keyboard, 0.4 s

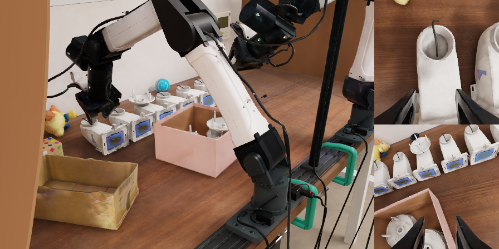R 116 262 989, -58 61 53, 78 24 58, 30. L -245 391 957, -22 89 41, 71 -14 69, 41. Camera 480, 0 40 92, 100 1 0

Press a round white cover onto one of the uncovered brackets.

R> a26 f24 s43 i1 l9 x9 L> a1 r6 s7 i10 e4 j2 x23
